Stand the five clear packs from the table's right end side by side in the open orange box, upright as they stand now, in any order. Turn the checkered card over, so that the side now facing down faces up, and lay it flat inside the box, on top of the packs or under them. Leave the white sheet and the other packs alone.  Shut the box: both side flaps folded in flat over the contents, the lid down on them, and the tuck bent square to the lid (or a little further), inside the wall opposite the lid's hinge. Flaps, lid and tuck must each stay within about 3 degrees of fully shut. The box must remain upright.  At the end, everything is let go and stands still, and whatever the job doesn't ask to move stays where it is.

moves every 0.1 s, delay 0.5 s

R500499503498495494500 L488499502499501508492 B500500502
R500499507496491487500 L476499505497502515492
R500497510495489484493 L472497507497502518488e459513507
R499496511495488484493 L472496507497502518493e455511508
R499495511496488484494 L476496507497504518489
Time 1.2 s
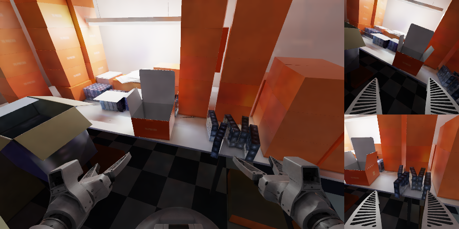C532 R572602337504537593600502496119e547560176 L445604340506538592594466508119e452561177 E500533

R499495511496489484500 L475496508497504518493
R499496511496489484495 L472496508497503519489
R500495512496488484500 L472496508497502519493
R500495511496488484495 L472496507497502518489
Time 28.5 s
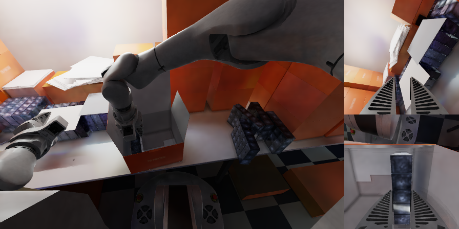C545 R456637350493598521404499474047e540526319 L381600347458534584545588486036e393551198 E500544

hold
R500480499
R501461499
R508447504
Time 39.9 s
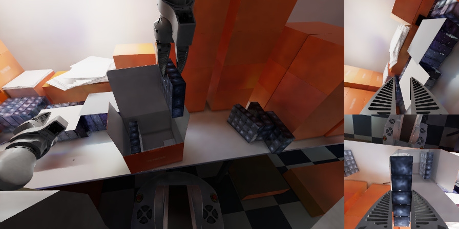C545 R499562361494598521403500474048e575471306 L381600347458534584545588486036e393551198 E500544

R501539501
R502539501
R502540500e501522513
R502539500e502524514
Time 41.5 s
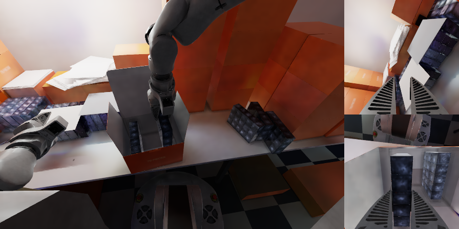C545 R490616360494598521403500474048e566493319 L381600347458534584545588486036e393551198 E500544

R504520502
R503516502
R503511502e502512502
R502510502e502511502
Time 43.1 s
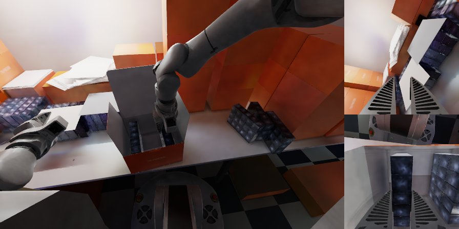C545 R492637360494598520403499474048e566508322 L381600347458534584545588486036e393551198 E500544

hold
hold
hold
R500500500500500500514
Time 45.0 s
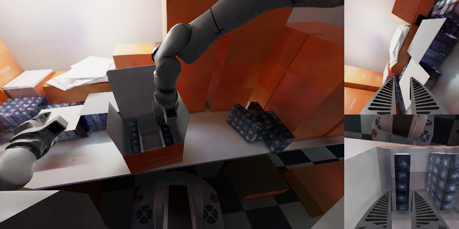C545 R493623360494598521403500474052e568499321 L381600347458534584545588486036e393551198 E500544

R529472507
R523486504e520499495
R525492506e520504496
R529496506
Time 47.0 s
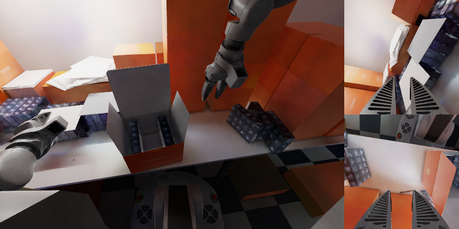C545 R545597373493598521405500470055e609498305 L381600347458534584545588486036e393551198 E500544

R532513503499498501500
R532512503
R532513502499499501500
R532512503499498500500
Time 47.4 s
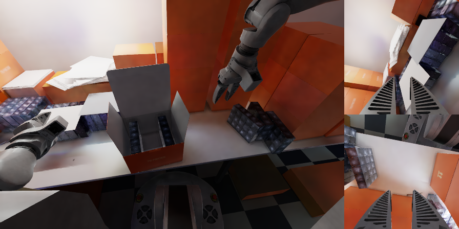C545 R559603375493598521406501467055e614504302 L381600347458534584545588486036e393551198 E500544

R532513503
R531513503499499501500
R531512503499499501500
R532512503499499501500e505501493
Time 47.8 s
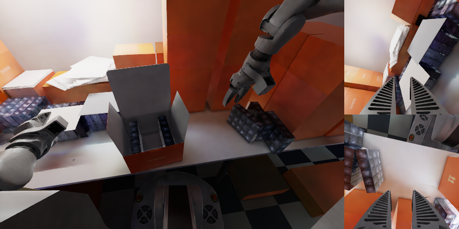C545 R572608378492598520406500465055e618510299 L381600347458534584545588486036e393551198 E500544

R531512503500498501500e504498494
R531508508
R516502506
R515506504500500500500
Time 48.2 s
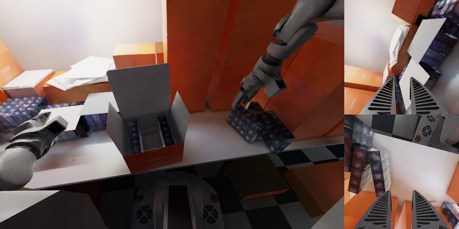C545 R585613380492598520407500462055e621515296 L381600347458534584545588486036e393551198 E500544

R517510504
R518511504
R509506502
R504508502500499500500
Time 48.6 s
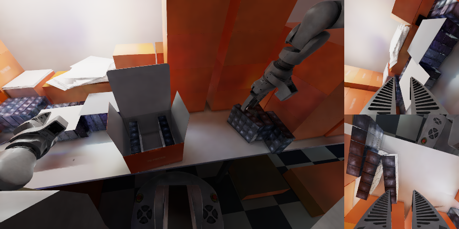C545 R598618382491598519408499460055e622516294 L381600347458534584545588486036e393551198 E500544

R503510502
R504510502e498499502
R503508501e499498502
R499502505
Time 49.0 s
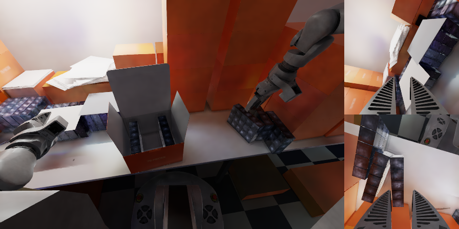C545 R604622383491598519409499460055e622517294 L381600347458534584545588486036e393551198 E500544

R498503503
R500505501
R501506500
R501505501
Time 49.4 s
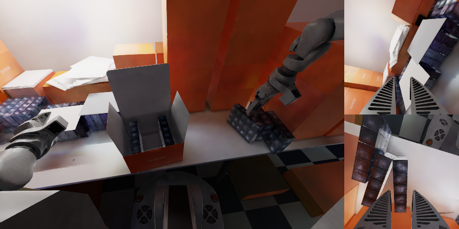C545 R606626383492598518409500459055e622518295 L381600347458534584545588486036e393551198 E500544

R501504500
hold
hold
hold
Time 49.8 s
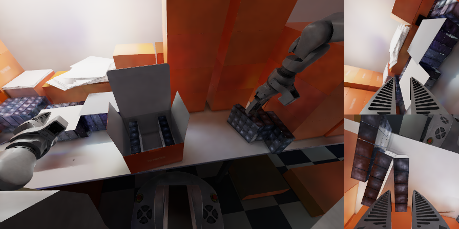C545 R606627385491598519409500459055e622518295 L381600347458534584545588486036e393551198 E500544

hold
R500507501
R500515503
R499519503
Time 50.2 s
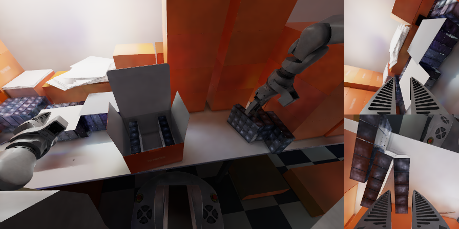C545 R607628385491598519409499459055e621519296 L381600347458534584545588486036e393551198 E500544

R498520502
R497518503
R496517504
R495510503500501501491
R495502502500501501491
R496498502501501501483
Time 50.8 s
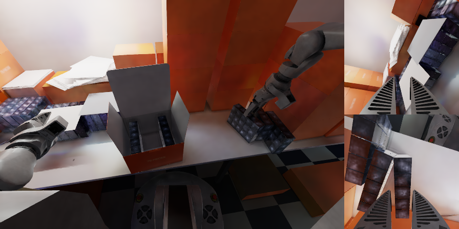C545 R607634386491598519409500459055e620521297 L381600347458534584545588486036e393551198 E500544

R497498502501500501483
R496498502500500501483
R496498502500500501491
R498499501500500500491
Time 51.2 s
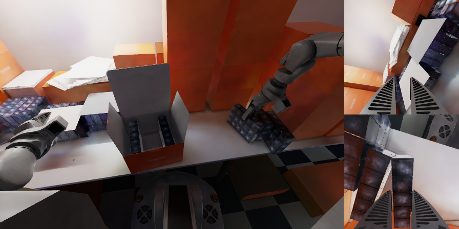C545 R607640386492598518409500459050e619524298 L381600347458534584545588486036e393551198 E500544

R496485498500500500491
R494472497
R493463500
R493462500
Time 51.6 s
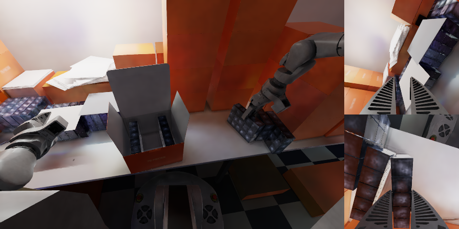C545 R606640387491598519409500459048e619524298 L381600347458534584545588486036e393551198 E500544

R495476501
R498490502
R500497501
R500498501
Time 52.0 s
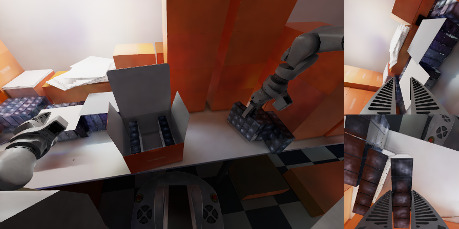C545 R605634385491598518409499459048e620521297 L381600347458534584545588486036e393551198 E500544

hold
hold
hold
R482484496500501500490
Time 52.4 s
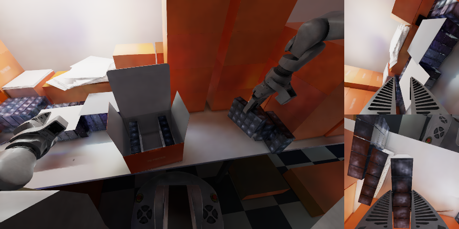C545 R603626385491598519409500459048e621517297 L381600347458534584545588486036e393551198 E500544

R464470492500502500490
R457463491500502500490
R460463491
R460463491501501499490
R459463492501502499490
R459462493e489468505
R460463493501501498490e486465505
R459459497502502498490
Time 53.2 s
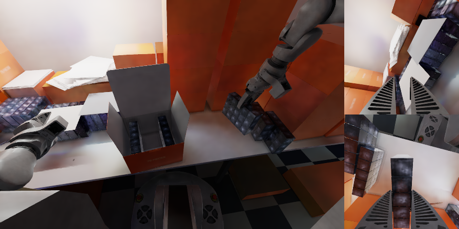C545 R589615382491598518407498462048e620512297 L381600347458534584545588486036e393551198 E500544

R460462496502502499490
R460463495502502499490
R460463494501502498490
R460463494501502498490
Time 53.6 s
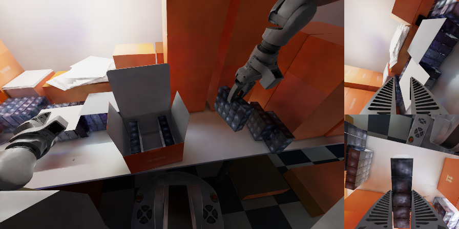C545 R571600377491598518406498465048e617503299 L381600347458534584545588486036e393551198 E500544

R460463495502502498490
R461464495502502498490
R461464495501503498490
R466472496501502498490
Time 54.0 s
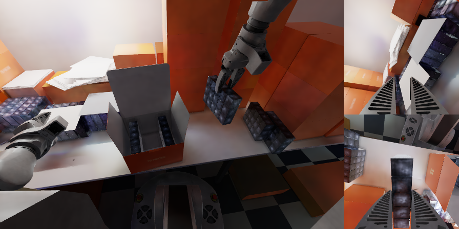C545 R553585373491598519405498468048e610490300 L381600347458534584545588486036e393551198 E500544

R471479497502501498490e479488503
R484490499e490496502
R483495498
R476495495500502500490
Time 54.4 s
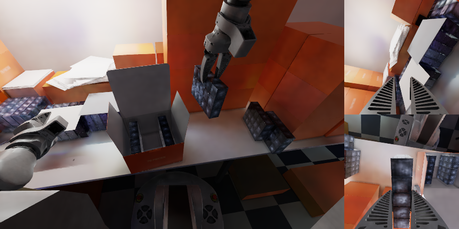C545 R535570369492598519404498471048e599478301 L381600347458534584545588486036e393551198 E500544

R469495493
R468496494
R468499494
R468500494
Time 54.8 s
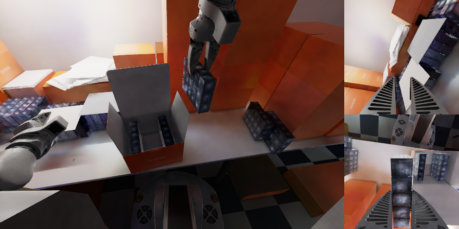C545 R525562367494598520404500472048e590472302 L381600347458534584545588486036e393551198 E500544

R468501493
R468501493
R467501493
R467502493
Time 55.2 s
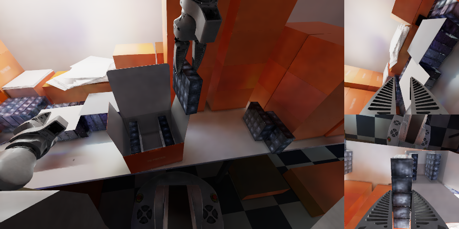C545 R512561364494598520404499473048e583469303 L381600347458534584545588486036e393551198 E500544

R468504493
R468506492
R469511492
R471516493
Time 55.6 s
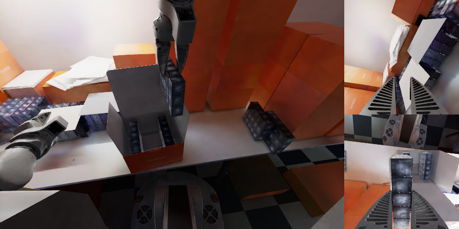C545 R499560360494598520404499473048e573468304 L381600347458534584545588486036e393551198 E500544

R476523494
R480529495
R486534497
R493537499
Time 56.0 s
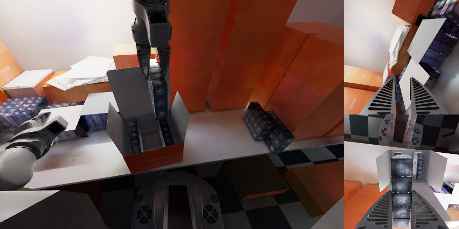C545 R485561357494598521404499473048e563468305 L381600347458534584545588486036e393551198 E500544

R499538500
R503538501
R503539502
R503539502
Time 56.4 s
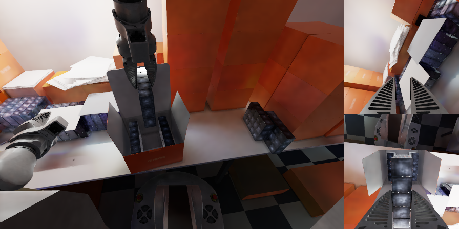C545 R475569354493598520404499474048e556471307 L381600347458534584545588486036e393551198 E500544

R503538501e500522513
R503537501e502524514
R502536500
R501535500
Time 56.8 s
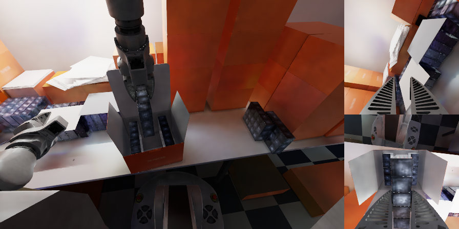C545 R473583354493598520404499473048e553476309 L381600347458534584545588486036e393551198 E500544

R503536501
R503536501e499526511
R503537501e501529512
R501537499
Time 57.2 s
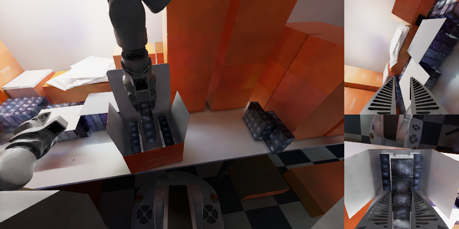C545 R474597354494598521404499474048e553483313 L381600347458534584545588486036e393551198 E500544

R501536499
R502536500
R500535501e499531508
R499535501e499535508
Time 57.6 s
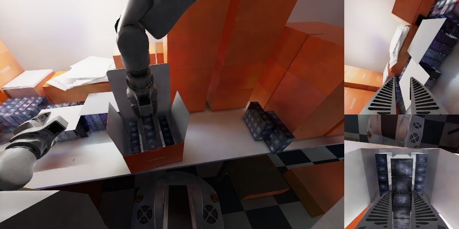C545 R474610354494598521404500474048e552490316 L381600347458534584545588486036e393551198 E500544

R490524496
R482511495
R478504494
R479503493e487522499
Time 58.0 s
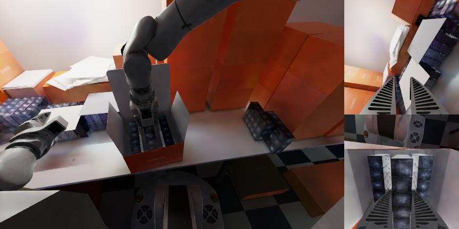C545 R474623354494598521404500473048e551499319 L381600347458534584545588486036e393551198 E500544

R479503493e488525499
R480505494
R498504499
R514502502
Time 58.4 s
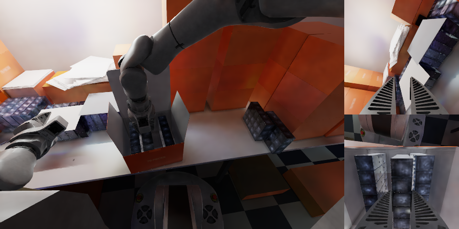C545 R469630353494598521404500474048e548508320 L381600347458534584545588486036e393551198 E500544

R519501506e519505505
R511503507e512512504
R502509501
R500512500
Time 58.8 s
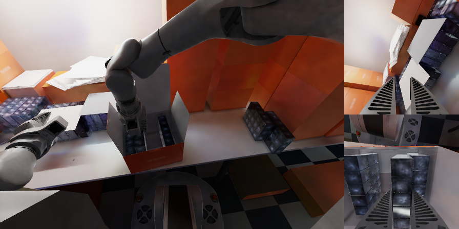C545 R461630351494598520403499474048e544514320 L381600347458534584545588486036e393551198 E500544

R500511502
R501511502
R502508502
R502507502e502512500
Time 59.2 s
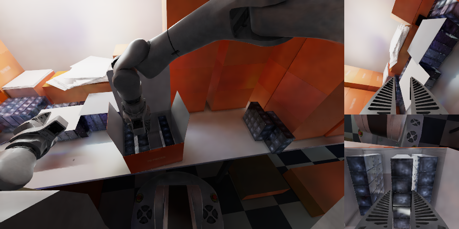C545 R466631351494598520404500474048e548516321 L381600347458534584545588486036e393551198 E500544

R502508503e502513500
R502509501
R501507502
R501507503
